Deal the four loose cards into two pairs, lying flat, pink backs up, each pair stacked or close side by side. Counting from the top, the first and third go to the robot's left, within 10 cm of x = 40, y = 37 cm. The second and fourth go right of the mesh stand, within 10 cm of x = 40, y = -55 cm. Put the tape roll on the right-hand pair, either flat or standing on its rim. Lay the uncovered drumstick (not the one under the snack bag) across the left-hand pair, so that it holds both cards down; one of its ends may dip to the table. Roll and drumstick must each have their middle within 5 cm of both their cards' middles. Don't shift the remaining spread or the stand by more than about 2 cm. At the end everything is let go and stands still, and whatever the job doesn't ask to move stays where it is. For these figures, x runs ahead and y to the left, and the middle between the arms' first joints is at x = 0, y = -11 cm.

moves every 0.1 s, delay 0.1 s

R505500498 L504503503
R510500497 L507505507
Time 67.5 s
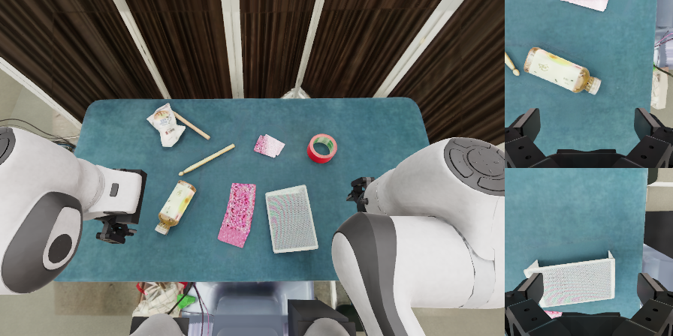C569 R556640271501600498498498400085e552554153 L432639275503600500498500400085e427554158

R521500492 L516511515500502500500
R528499490 L521514520
R532499488 L524516523501502500500
R532499489 L522516523501502500500
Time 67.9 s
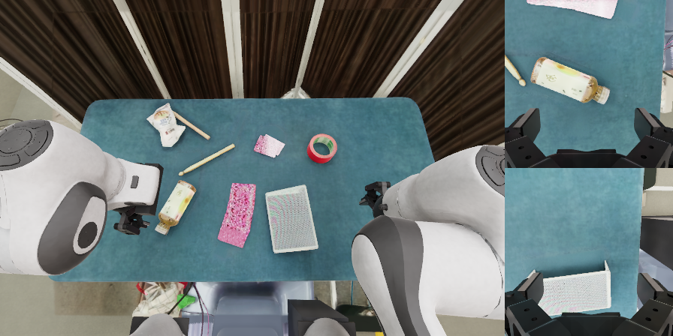C569 R565640268501600498498498400085e552556151 L438644281503600501495501400085e427551165

R531500488 L522515522501502500479
R532500488 L523515522500502500479
R531499488 L524515522501502500482
R531499489 L523516522501502500491
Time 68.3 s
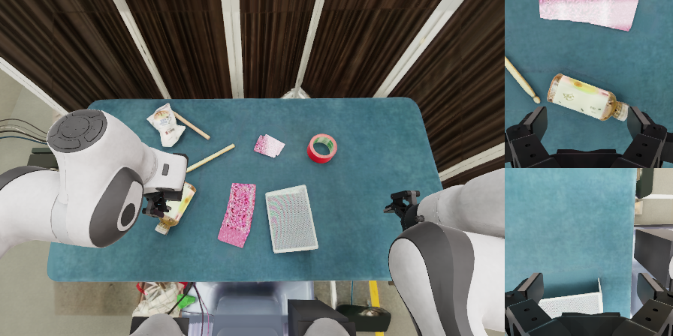C569 R578639263501600498498498400085e551557148 L447651290502600502492502400068e429547177

R531499489 L522516522501502500500
R532499489 L522516522500502500500
R532499489 L523515523500502500500
R532499489 L523515522500502500500
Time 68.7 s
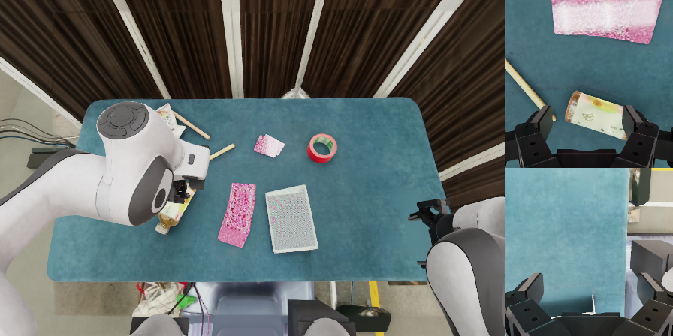C569 R590639259501600498498499400085e550558148 L456657299502600503488503401064e431546191

R532499489 L523516522501502500500
R532499489 L522516522501502500500
R531500489 L522516523501502500500
R531500489 L522515523500502501500
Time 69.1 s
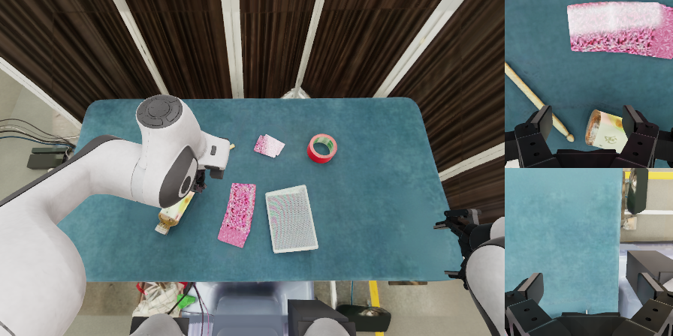C569 R603639254501600498498498400085e550557149 L466664307503600504485504401064e434547204

R532500490 L522516523500502501500
R533499490 L523516522501502500500
R532499490 L522516522501502500500
R531499490 L522516522501503500500
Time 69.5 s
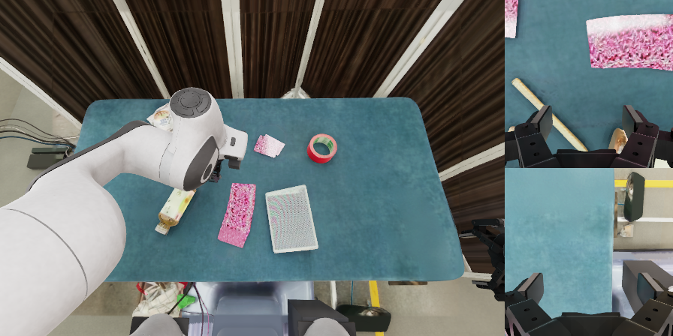C569 R616639249501600498498498400085e550556151 L475670316503600504482505402064e437550217

R523500492 L522515523
R516500495 L523516523501502500500
R506500499 L522516522
R503500500 L523516522501502501500
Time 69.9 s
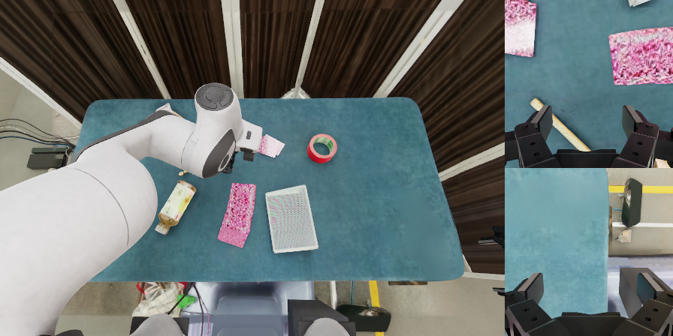C569 R624638247501600498498498400085e552554153 L484677325503600505479506402064e440555228

L522516522500503501500
L522516523
L522516523500502500500
L522515523
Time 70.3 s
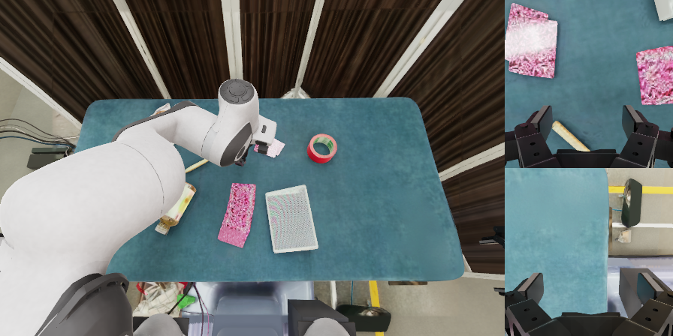C569 R624638247501600498498498400085e552554154 L494683334503600505475506403064e444562239

L522516521501502500500
L522516522501503501500
L521517522
L518515520500501501500
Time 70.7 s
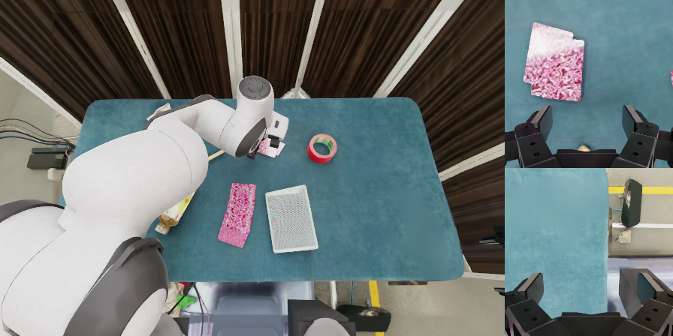C569 R625638247501600498498498400085e552554154 L503690342503600507472507404064e449571247

L512510514
L508510509500501500500
L506511507501501500500
L506513507
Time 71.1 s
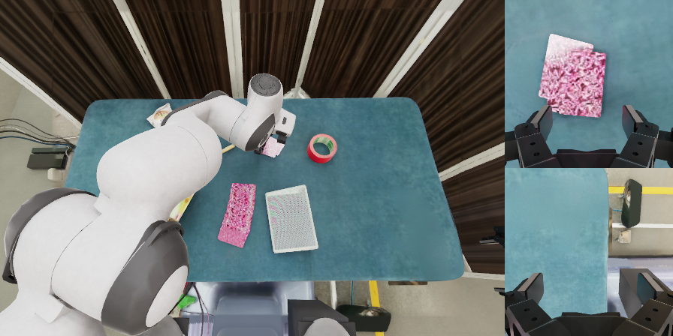C569 R625638247501600498498498400085e552554154 L508694347503600507470507405064e452577252

L505511507501501500500
L504507505
L503505504
L502506502500501501500
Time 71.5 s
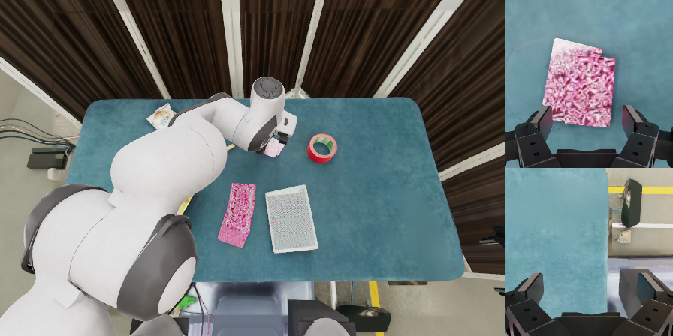C569 R625638247501600498498498400085e552554154 L510698349503600508469508405064e454581255

L501507502
L501508502
L500507502
L501505502
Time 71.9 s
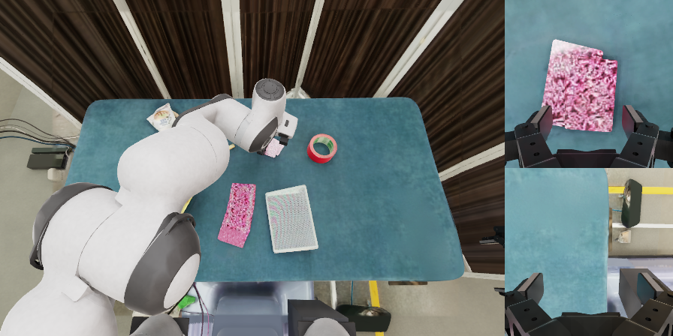C569 R625638247501600498498498400085e552554154 L510701349502600507469508405064e454582255

L501502501
hold
hold
hold
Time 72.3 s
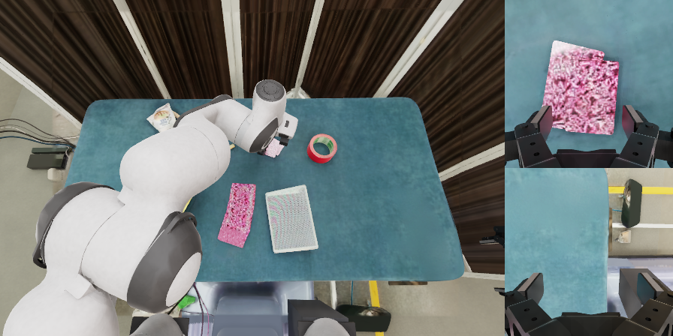C569 R625638247501600498498498400085e552554154 L511701350502600507469508405064e455583256

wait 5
L501504500500502500500
L502508499
L503515498500503499500
L504519498500503499500
L502513499
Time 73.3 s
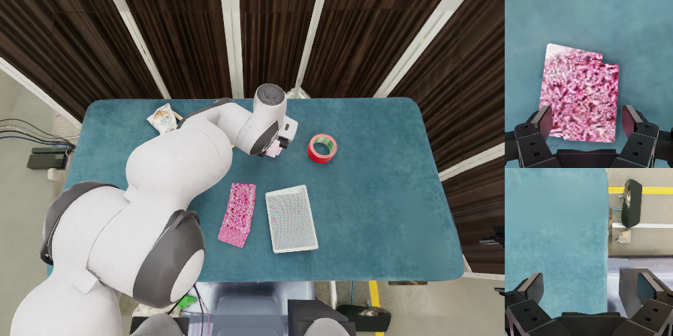C569 R625638247501600498498498400085e552554154 L511706349503600507465508406064e455585257

L501507500
L500502501
L500504500
L500506499
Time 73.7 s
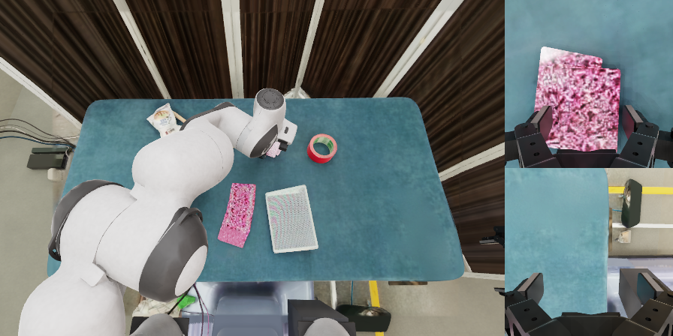C569 R625638247501600498498498400085e552554154 L512709349503600507465508407064e456587258

L500504500
hold
L500500500500500500478
L500500500500500500478
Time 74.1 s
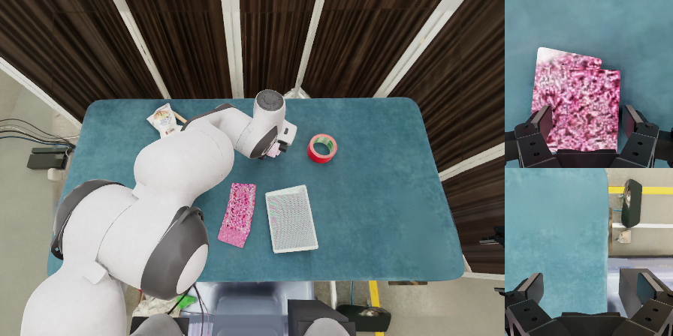C569 R625638247501600498498498400085e552554154 L512710349503600507465508407061e456588258

L500501500500500500481
L499503498500500501490
L499497498500500501484
L499491498500500500484
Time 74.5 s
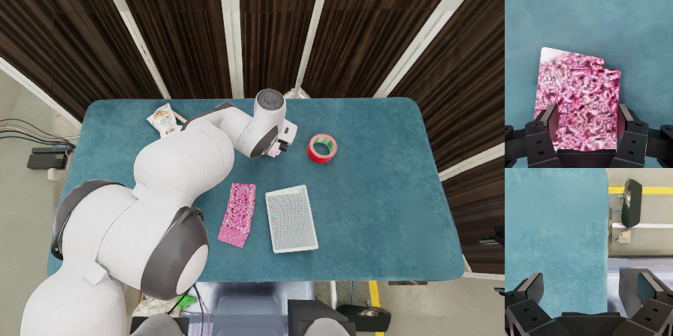C569 R625638247501600498498498400085e552554154 L512710349503600508465508407052e456587258

L499485498499500500478
L500481500500500500478
L501486500500500500478
L501495499
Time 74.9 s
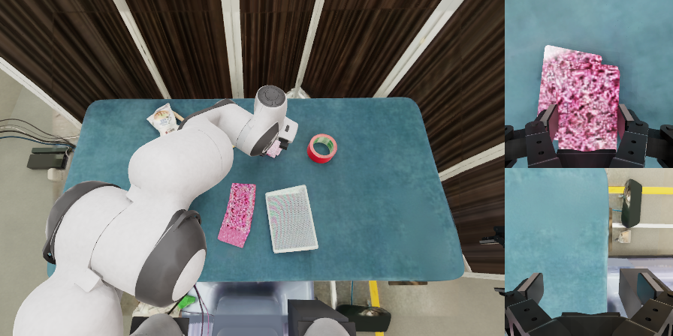C569 R625638247501600498498498400085e552554154 L512705349502600508465508407052e456585257

hold
L501498501
L501496502
L501496501
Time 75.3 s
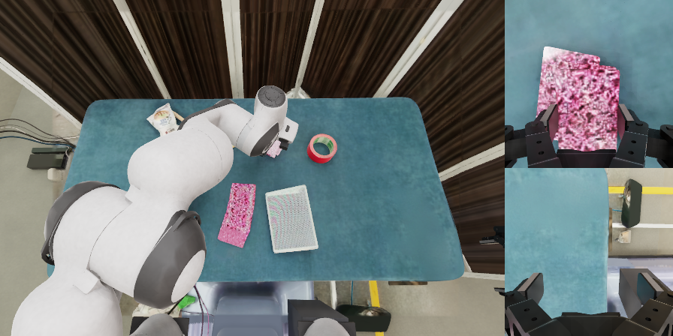C569 R625638247501600498498498400085e552554154 L512705349502600508465508407052e456585257

L500497500
hold
hold
hold
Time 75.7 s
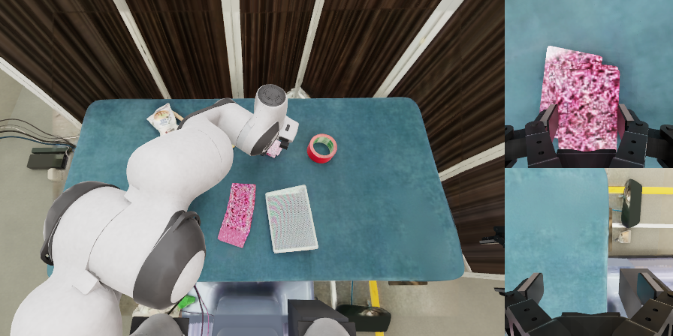C569 R625638247501600498498498400085e552554154 L512705349502600508465508407052e455584256

hold
L495498498
L491496496
L481490492
L475487489499499499490
L470485487
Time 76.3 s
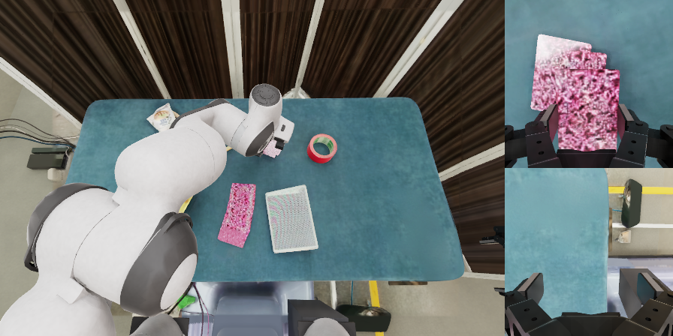C569 R625638247501600498498498400085e552554154 L506702347502600507465508407052e453580254

L471486488
L473487487500499500490
L473487486
L472486488
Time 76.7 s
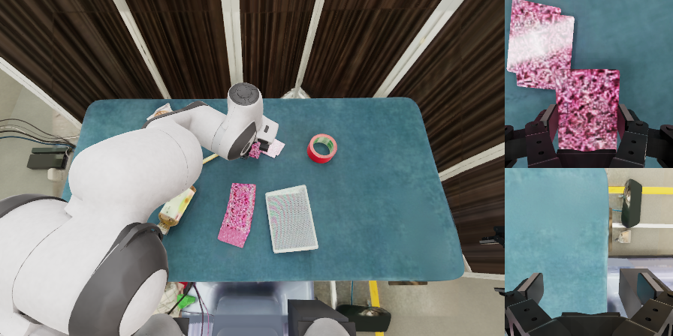C569 R625638247501600498498498400085e552554154 L494696342502600506466506406052e446571249

L472486489500499500490
L472487488
L473486487
L471487487500499500490
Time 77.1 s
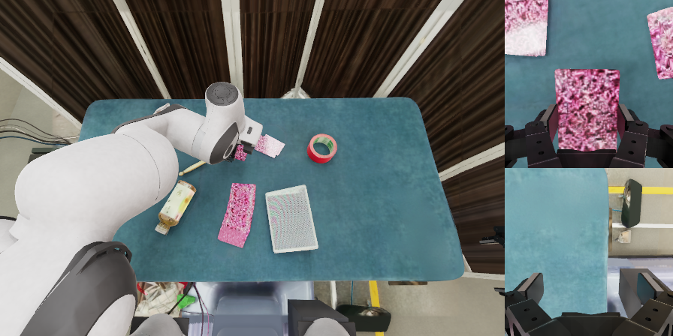C569 R625638247501600498498498400085e552554154 L482690337502600506467506406052e441564242

L471488487
L472490488500499500490
L471490488
L470492488500499500490
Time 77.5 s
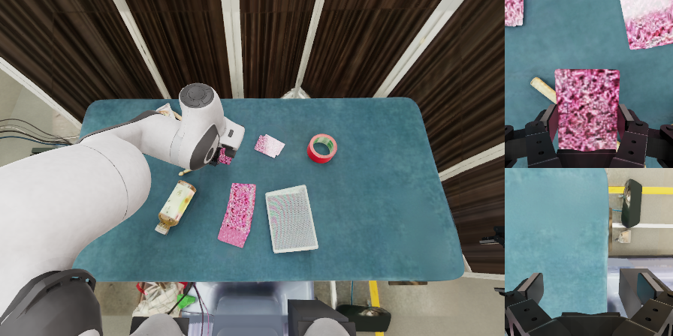C569 R625638247501600498498498400085e552554154 L470685331501600505469505405052e437558235

L469493487
L470496487500499500490
L470496487
L469498488500499500490
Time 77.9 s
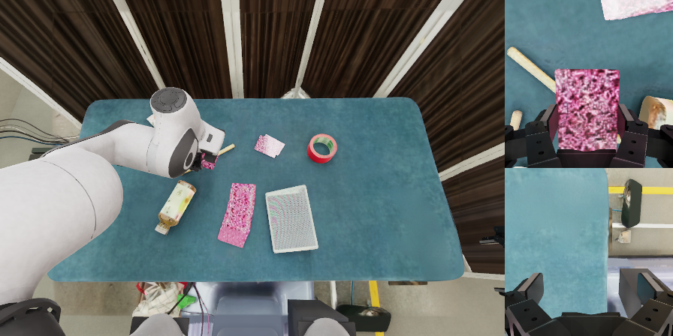C569 R625638247501600498498498400085e552554154 L457683326501600504470504405052e433554228

L469499488
L469500488500499500490
L470499487
L469499487500499500490
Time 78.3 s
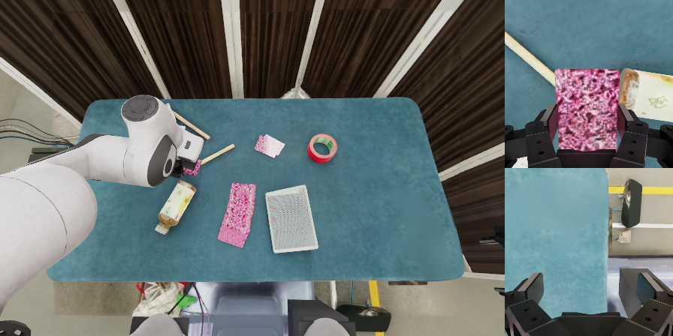C569 R625638247501600498498498400085e552554154 L443682320501600504471504404052e431552223

L469499488
L469500488500499500490
L469500488
L469500488500499500490
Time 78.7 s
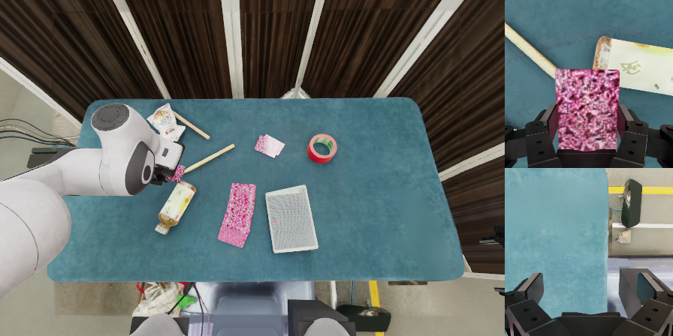C569 R625638247501600498498498400085e552554154 L430682315501600503473503404052e428550218

L469499488
L469500488499499500490
L469500488
L469502488500499500490
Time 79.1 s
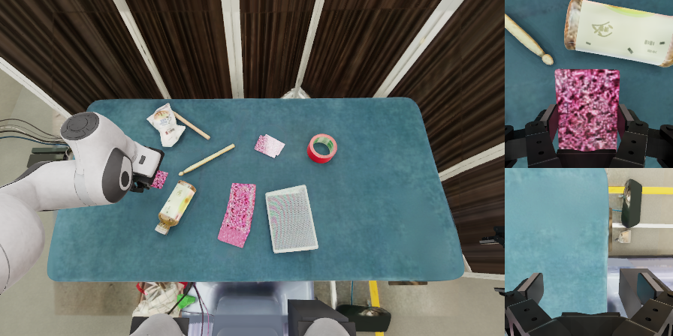C569 R625638247501600498498498400085e552554154 L417682309501600502474502403052e426549215

L470504488
L471508488500499500490
L471511489
L471515490500499500490
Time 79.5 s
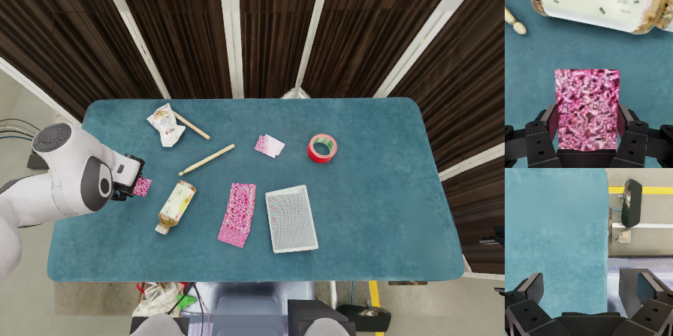C569 R625638247501600498498498400085e552554154 L404684304501600501476501403052e424549214

L472518491
L474521491500499500490
L475521492
L475522492500499501490
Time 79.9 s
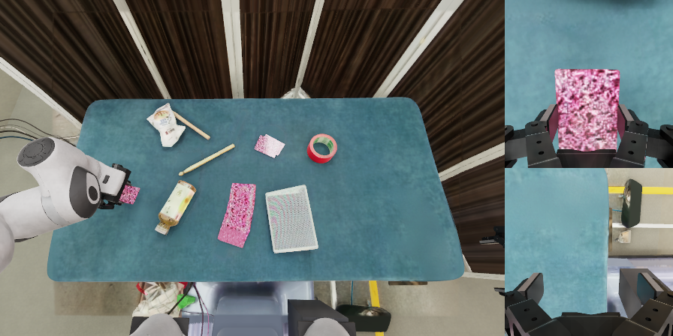C569 R625638247501600498498498400085e552554154 L393692299501600501477501403052e421550218

L476521493
L486513497
L489512498
L490512498500499500490
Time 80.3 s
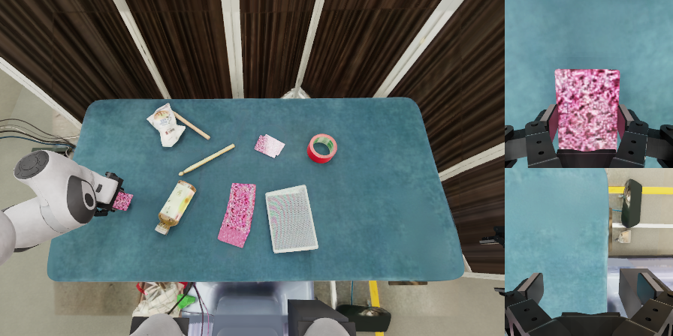C569 R625638247501600498498498400085e552554154 L385699296500600500478500402052e417553224

L486516497
L489512499
L496508502
L499508502
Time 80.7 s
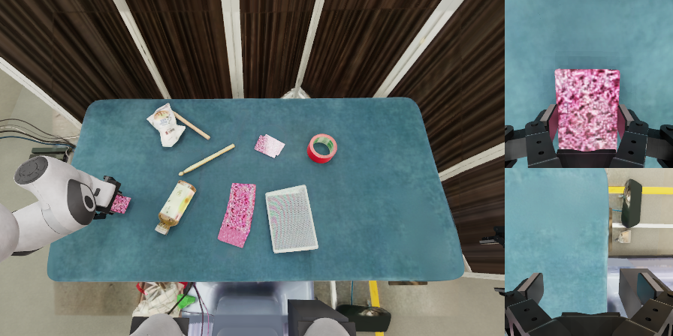C569 R625638247501600498498498400085e552554154 L381704294500600500479500402052e415555227

L499510502
L498509502
L498506502
L498506502
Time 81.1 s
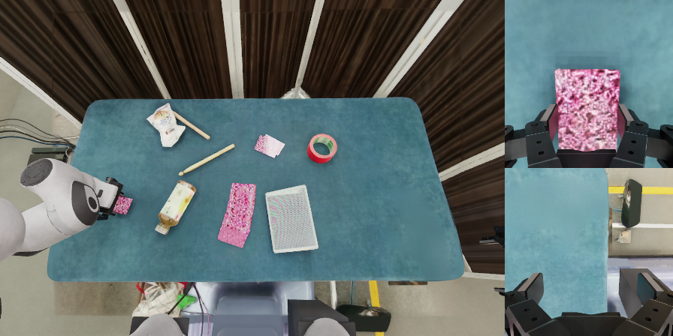C569 R625638247501600498498498400085e552554154 L381707294500600500479500402052e414557230

L499508502
L499506503
L499502503500500500514
L499499502500500500512
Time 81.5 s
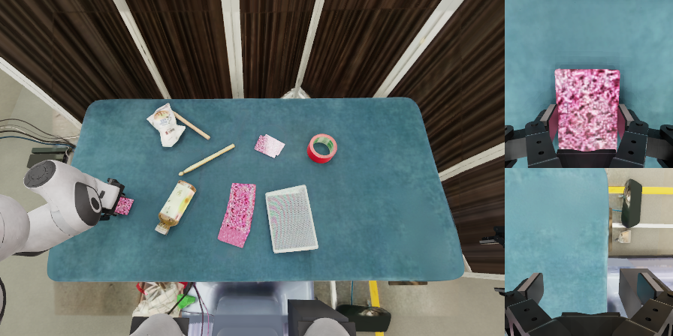C569 R625638247501600498498498400085e552554154 L381710294500600500479500402052e413558232

L499499501500500500512
L499499501500500500506
hold
hold
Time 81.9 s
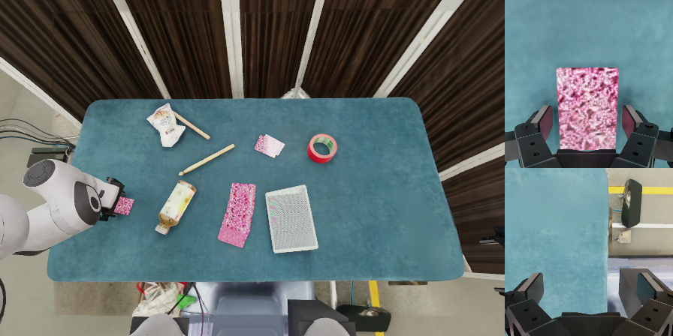C569 R625638247501600498498498400085e552554154 L381709294500600500479500402064e413557231

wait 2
L500494500
L500488500
L505477502
L510470503500501500500
L519470506
